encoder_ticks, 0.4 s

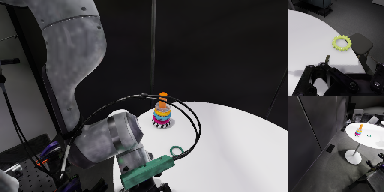R joints -16 32 -20 -135 -93 139 -17, 305 -412 46, -24 -78 -58, -96 28 1, 88. Camera 186 -487 528, 60 64 -48, 72 -69 -1
1868,2411,1817,513,992,3631,1849,88

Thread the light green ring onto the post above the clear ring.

1841,2461,1810,575,994,3643,1848,88
